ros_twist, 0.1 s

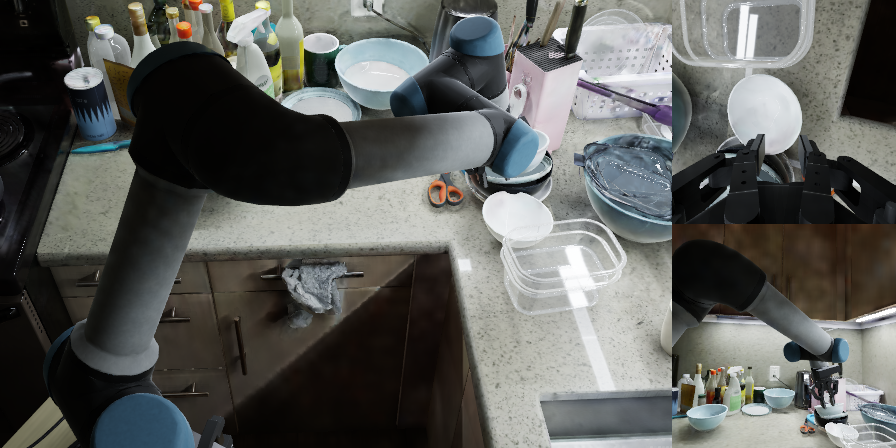R 704 -216 175, 15 -21 -97, -58 77 -26, 32. Camera -271 -400 1013, 63 32 -71, 45 -89 0

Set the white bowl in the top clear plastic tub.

twist: {linear: {x: -0.006, y: 0.012, z: -0.101}, angular: {x: -0.13, y: -0.12, z: 0.00}}
gripper: {position: 0.032}
